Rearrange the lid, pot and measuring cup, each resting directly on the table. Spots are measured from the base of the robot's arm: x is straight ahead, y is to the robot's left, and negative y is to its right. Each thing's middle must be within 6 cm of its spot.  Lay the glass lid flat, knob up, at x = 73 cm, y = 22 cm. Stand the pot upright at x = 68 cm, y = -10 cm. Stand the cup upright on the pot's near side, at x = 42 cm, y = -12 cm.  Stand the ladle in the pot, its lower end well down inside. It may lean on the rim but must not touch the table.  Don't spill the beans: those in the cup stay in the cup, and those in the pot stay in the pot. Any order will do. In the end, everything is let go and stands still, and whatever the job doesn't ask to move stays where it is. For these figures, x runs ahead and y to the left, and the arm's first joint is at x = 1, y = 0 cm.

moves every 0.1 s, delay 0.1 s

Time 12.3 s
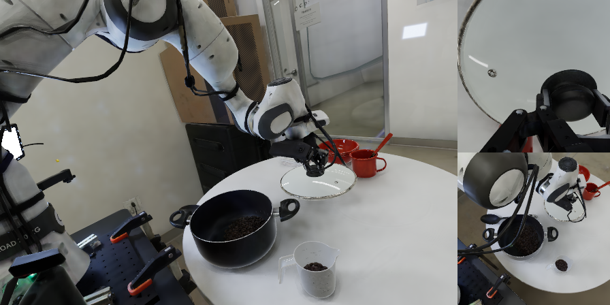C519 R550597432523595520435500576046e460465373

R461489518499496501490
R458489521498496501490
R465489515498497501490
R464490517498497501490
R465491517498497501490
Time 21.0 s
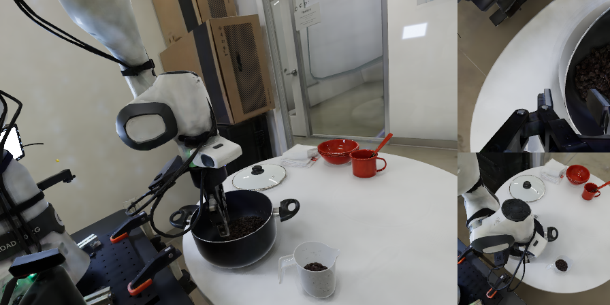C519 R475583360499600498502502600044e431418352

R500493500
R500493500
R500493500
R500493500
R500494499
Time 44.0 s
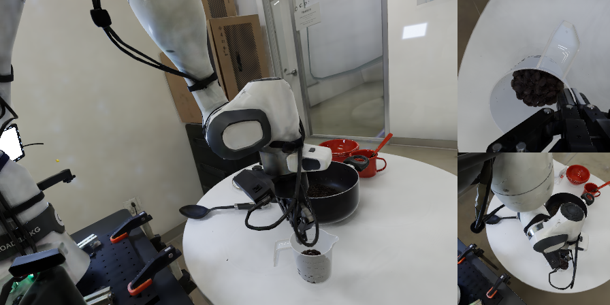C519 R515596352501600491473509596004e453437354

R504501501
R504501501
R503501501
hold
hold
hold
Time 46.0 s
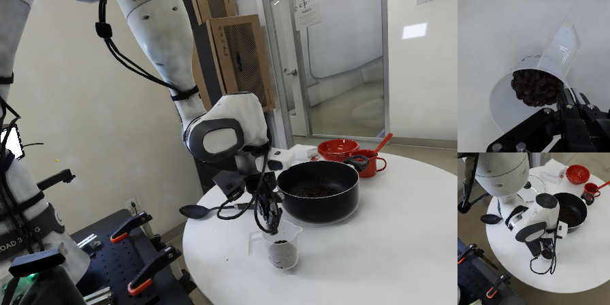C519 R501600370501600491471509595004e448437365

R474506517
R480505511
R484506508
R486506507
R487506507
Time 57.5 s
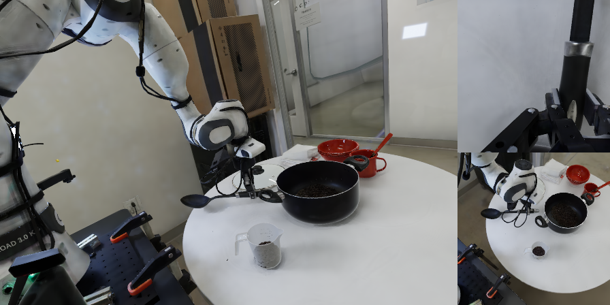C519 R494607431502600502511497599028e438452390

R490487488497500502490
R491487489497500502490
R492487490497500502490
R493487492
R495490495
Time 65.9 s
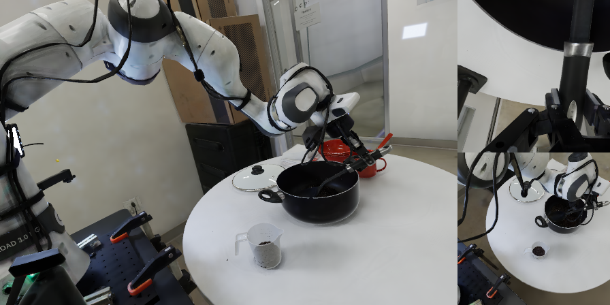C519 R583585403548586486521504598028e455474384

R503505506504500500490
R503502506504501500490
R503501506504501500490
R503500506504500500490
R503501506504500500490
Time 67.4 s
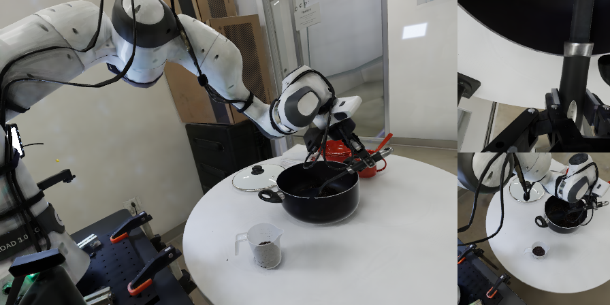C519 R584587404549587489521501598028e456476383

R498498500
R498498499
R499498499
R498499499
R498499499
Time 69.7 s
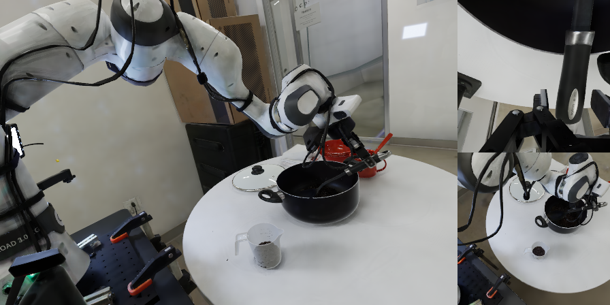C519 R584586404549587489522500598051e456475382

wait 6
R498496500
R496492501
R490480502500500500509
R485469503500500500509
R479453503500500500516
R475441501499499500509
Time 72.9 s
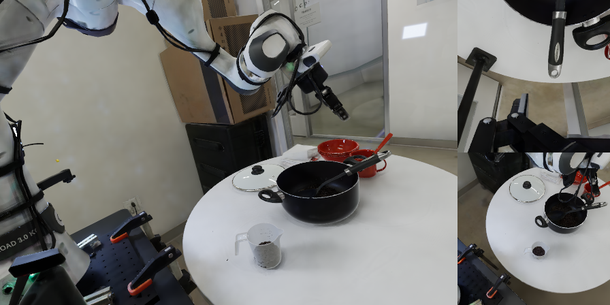C519 R570550407548587489521501598088e440443383

hold
hold
hold
hold
hold
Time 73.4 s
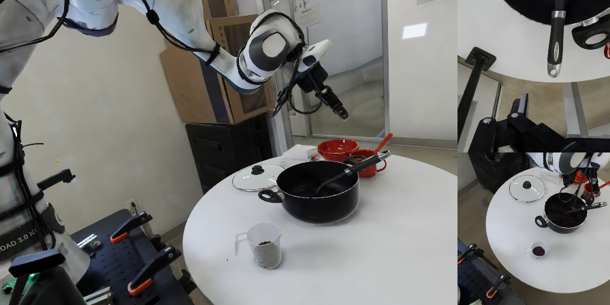C519 R570549407548587489521500598088e440443383

hold
hold
hold
hold
hold
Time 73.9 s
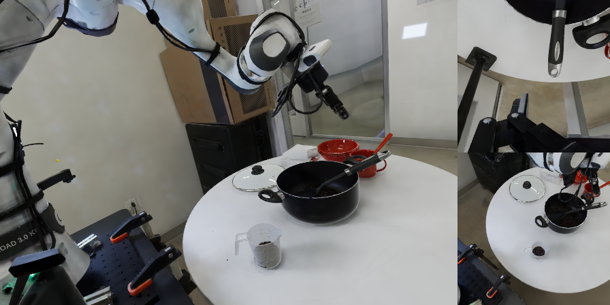C519 R570549407548587489521500598088e440443383

done
